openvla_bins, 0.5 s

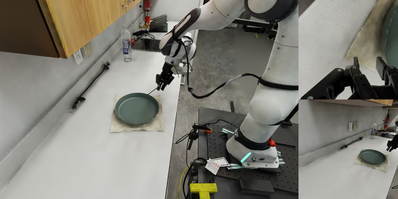R 70 -67 989, -33 83 45, -75 6 -66, 33. Camera 870, 0 -75 -66

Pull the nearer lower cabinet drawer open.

176 108 155 129 158 165 93
